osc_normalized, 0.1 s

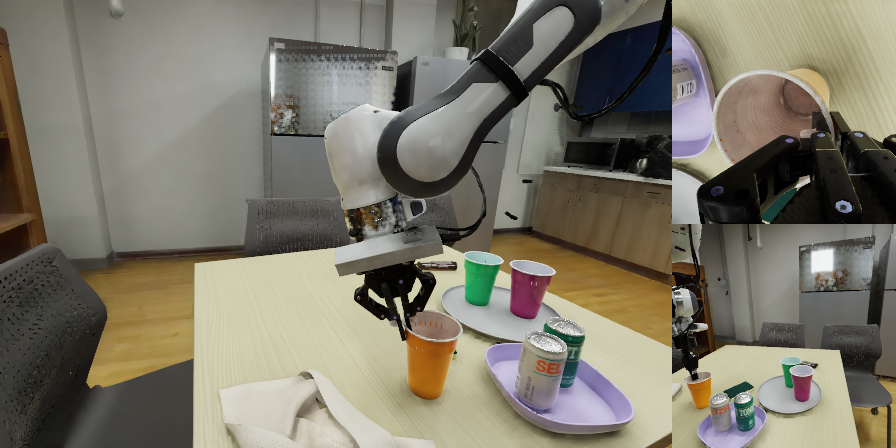R 471 152 107, -18 -25 -95, 46 83 -31, 8. Camera 94 444 403, 88 -39 -26, -40 -92 3

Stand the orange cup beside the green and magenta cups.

[-0.004, -0.006, 0.001, -0.026, 0.013, -0.006, 0.82]
